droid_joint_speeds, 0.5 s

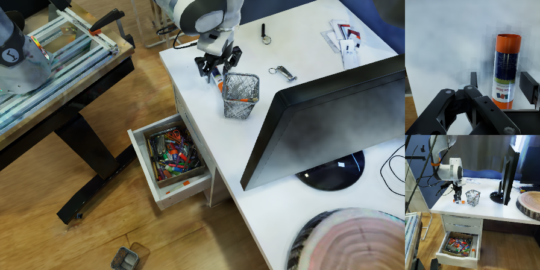R joints 20 41 23 -122 -38 154 102, 371 393 25, 0 -3 -100, 45 89 -3, 56. Camera 692 -46 666, -30 35 -89, 75 66 0

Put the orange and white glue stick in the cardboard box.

[0.01, 0.00, -0.01, 0.00, 0.00, 0.01, 0.01, 1.00]
